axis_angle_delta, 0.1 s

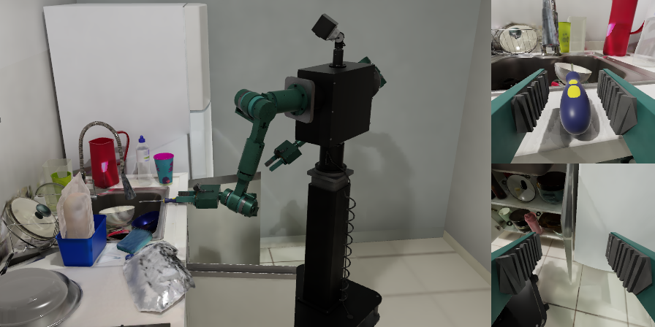R 436 -158 -6, 42 70 -57, 86 -51 1, 62. L 416 473 38, 78 62 -4, 62 -79 0, 45. Base. Head 26 56. Camera -989 1653 849, 62 -71 -34, -75 -66 0

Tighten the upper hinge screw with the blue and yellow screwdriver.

right position: 0.0 0.0 0.0; gripper: 6.1
left position: 0.3 -0.1 -0.6; rotation: 0.09 -0.01 1.00 0.9; gripper: 4.5
base: 0.0 0.0 0.0
head: -0.1 0.0
